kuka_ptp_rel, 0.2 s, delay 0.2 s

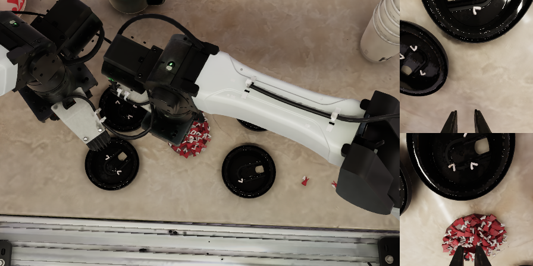R joints 62 139 125 -72 0 0, 224 35 52, 2 6 -100, 89 -46 -1, 13. L joints -38 101 69 -55 0 106, 258 201 56, 4 -3 -100, -59 81 -5, 20. Camera 1 6 860, 24 -2 -97, -1 -100 1

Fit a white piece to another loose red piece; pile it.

R: PTP_REL {A1 -0.05, A2 -0.41, A3 -0.52, A4 0.44, A5 -0.13, A6 -0.22}
R: GRIP(10.4)
L: GRIP(19.9)
